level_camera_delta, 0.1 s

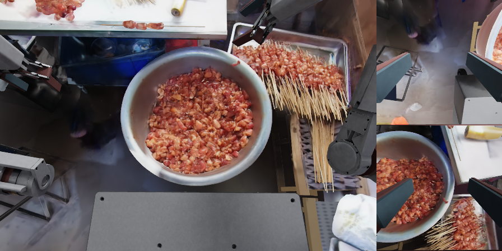R 116 363 384, -52 82 24, 26 -11 96, 78. L -380 427 261, 2 100 2, 100 -2 -4, 78. Camera 953, -2 94 35, 100 2 0

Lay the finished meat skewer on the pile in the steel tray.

R460488510509486504500 L500500500
